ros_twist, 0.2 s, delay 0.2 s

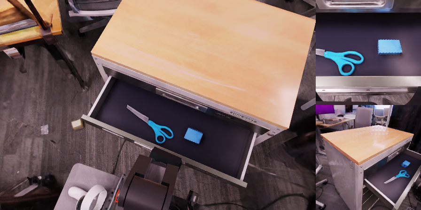R 265 30 -170, 80 5 -60, 6 -100 0, 57. Camera 148 1 763, 31 16 -94, 45 -89 0

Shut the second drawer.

twist: {linear: {x: 0.045, y: 0.006, z: -0.001}, angular: {x: 0.00, y: 0.00, z: 0.00}}
gripper: {position: 0.056}
